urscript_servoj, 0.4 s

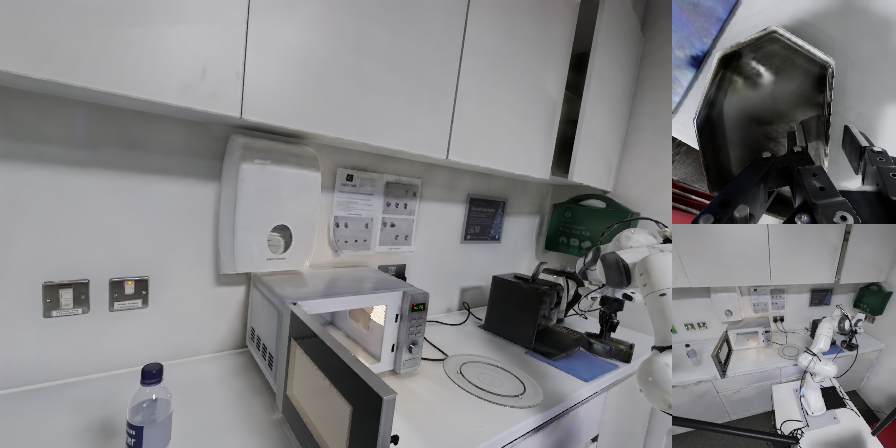R joints -38 41 -28 -78 21 114 74, 391 -616 54, 1 1 -100, 60 -80 0, 34. Camera -132 956 520, 86 -50 -11, -49 -87 10
servoj([-0.6554, 0.7179, -0.4922, -1.3547, 0.3616, 1.9823, 1.2999])
rq_move(155)

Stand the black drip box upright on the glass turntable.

servoj([-0.6557, 0.7189, -0.4922, -1.3548, 0.3637, 1.9834, 1.2930])
rq_move(166)
